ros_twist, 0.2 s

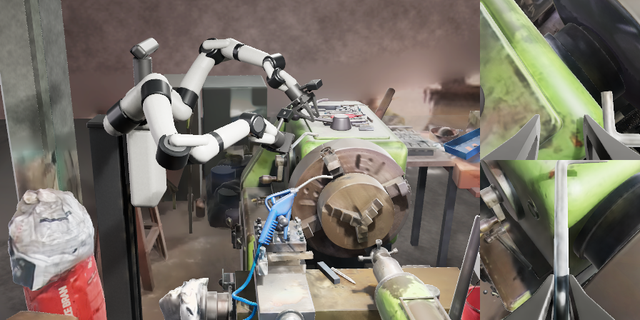R 468 14 9, 40 73 -55, 87 -49 -1, 11. L 554 146 87, 65 -13 -75, -46 -85 -25, 33. Camera 494 -1751 610, -10 93 -34, 99 11 0

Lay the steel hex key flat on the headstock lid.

right_twist: {linear: {x: 0.038, y: 0.117, z: 0.043}, angular: {x: 0.01, y: 0.02, z: 0.05}}
right_gripper: {position: 0.000}
left_twist: {linear: {x: 0.000, y: 0.000, z: 0.000}, angular: {x: 0.00, y: 0.00, z: 0.00}}
left_gripper: {position: 0.034}
